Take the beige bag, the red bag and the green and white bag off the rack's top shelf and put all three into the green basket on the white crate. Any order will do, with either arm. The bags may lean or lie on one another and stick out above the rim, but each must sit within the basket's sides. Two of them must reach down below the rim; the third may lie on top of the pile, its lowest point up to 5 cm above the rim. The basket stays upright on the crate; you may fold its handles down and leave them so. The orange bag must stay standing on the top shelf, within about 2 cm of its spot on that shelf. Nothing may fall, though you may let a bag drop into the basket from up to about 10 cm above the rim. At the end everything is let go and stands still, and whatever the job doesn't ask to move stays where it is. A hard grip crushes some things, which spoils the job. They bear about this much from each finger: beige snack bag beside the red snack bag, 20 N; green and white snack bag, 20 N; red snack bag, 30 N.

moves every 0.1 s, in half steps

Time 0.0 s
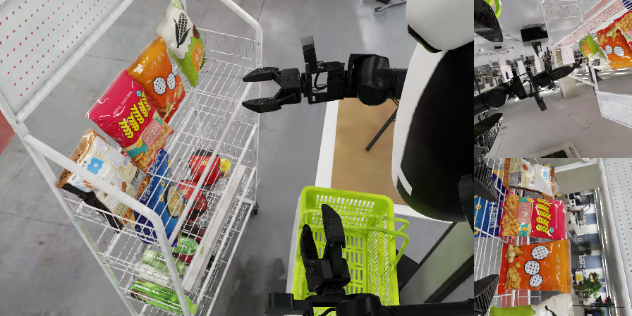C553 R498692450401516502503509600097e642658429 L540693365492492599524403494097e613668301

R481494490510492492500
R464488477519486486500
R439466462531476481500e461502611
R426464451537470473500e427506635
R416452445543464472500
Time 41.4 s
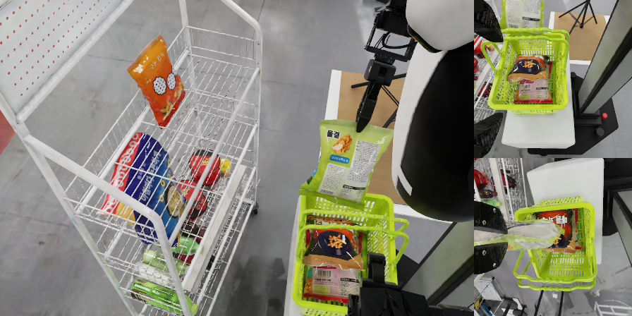C553 R578701424475582448484444419013e618572492 L564702323522584550486553416096e575593234

R533514491496490501500
R513504495
hold
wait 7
R504502501494500501500
R506506501486500503500
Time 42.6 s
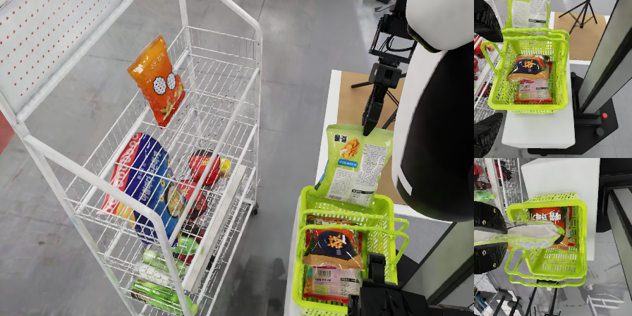C553 R581702422476579443487439422013e617575493 L564702323522584550486553416096e575593234

R509518502480500502500
R510524498474500504500
R505536487472502504500
R503544475472502504500
R497550458476500503500
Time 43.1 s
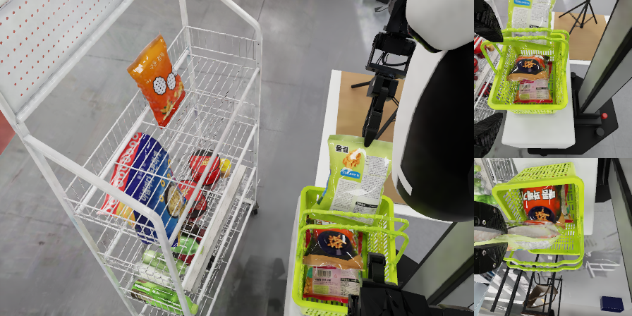C553 R582709416474561425490421439013e614590496 L564702323522584550486553416096e575593234

R494554452480500502500
R490550447482502504500
R491552449490502502500
R492548446494500501500
R490548447
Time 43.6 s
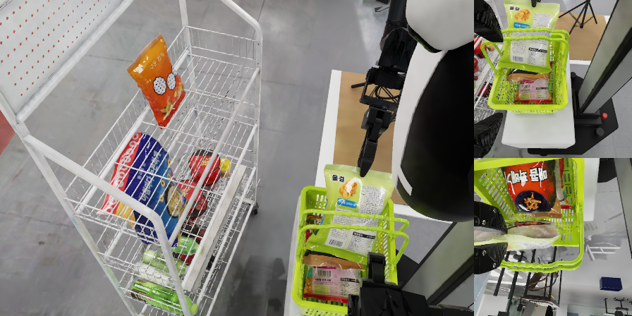C553 R580721403472551419492414449013e609611496 L564702323522584550486553416096e575593234

R491548449498500500500
R492546446
R493538460
R494526473498500500500
R496516491
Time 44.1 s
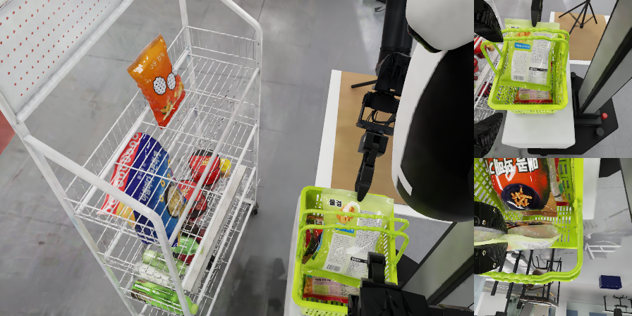C553 R578731390472549417492413451013e605626492 L564702323522584550486553416096e575593234

R498506498
hold
hold
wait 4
R498500500500500500528
R498500500500500500528
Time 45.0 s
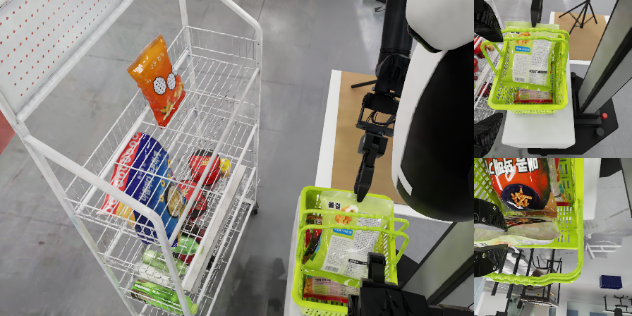C553 R578731390472549418492413451018e605627492 L564702323522584550486553416096e575593234

R500500500500500500522
R500500500500500500509
hold
hold
hold
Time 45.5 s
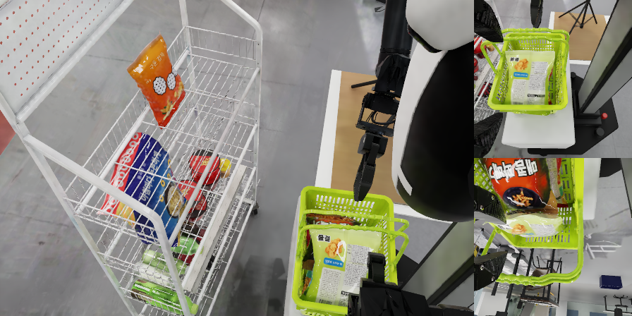C553 R578731390472549418492413451040e605626492 L564702323522584550486553416096e575593234

hold
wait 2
R506488517
R510478535502500500500
R515462560510500498500
R518446572516500497500
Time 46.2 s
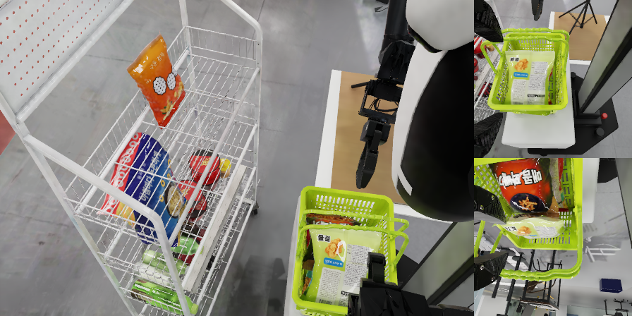C553 R580725400472553420491416447040e608615494 L564702323522584550486553416096e575593234

R511434577526500496525
R504424575534500495525
R495414571541500493540
R492412565546500494529
R489428545534500497529
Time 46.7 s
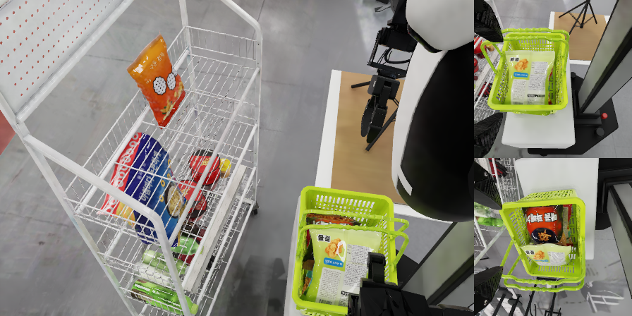C553 R581707420477579444486440421083e616581495 L564702323522584550486553416096e575593234

R492448530524500497518
R495474515514500499510e495458489
R496490501e489484498
hold
hold
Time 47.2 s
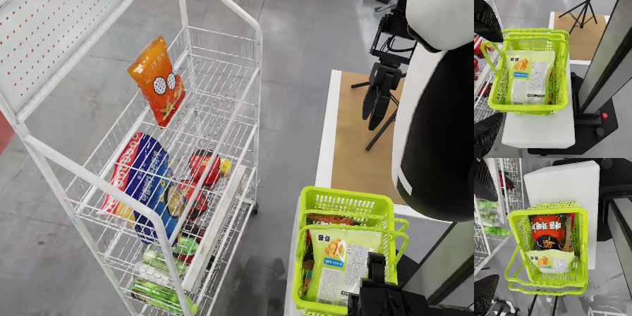C553 R580702423477584451486447416097e616572492 L564702323522584550486553416096e575593234

hold
hold
hold
hold
hold
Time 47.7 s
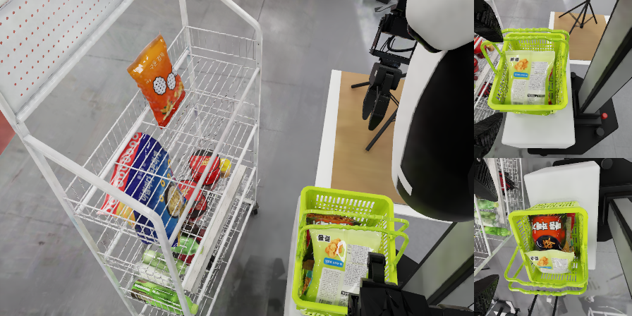C553 R580702423477584451486447416097e616572492 L564702323522584550486553416096e575593234

hold
hold
hold
hold
hold
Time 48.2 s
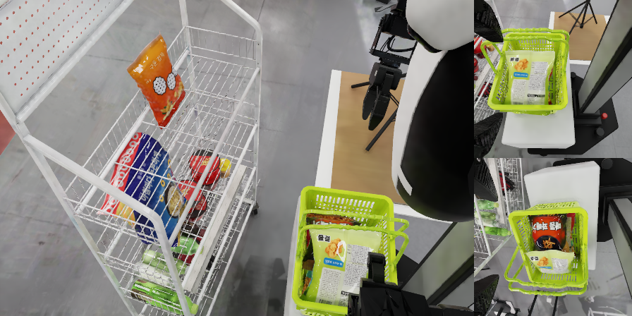C553 R580702423477584451486447416097e616572492 L564702323522584550486553416096e575593234

done
